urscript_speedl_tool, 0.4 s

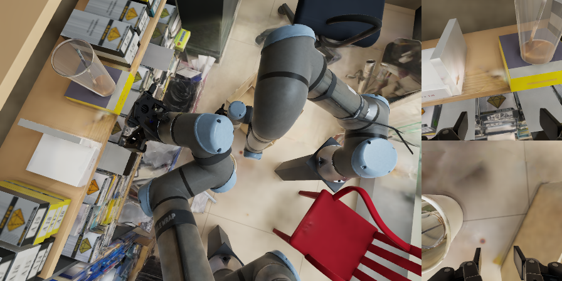R 118 1090 291, 4 100 -1, 39 0 92, 45. L -227 550 165, -78 58 24, 36 11 93, 87. Camera 1410, 0 98 21, 100 0 0

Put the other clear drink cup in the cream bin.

speedl(in_tool([-0.015, 0.256, -0.070, 0.02, 0.00, 0.53]), a=5) # right
rq_move(125) # right
speedl(in_tool([0.149, 0.104, -0.021, -0.02, 0.18, -0.16]), a=5) # left
rq_move(0) # left
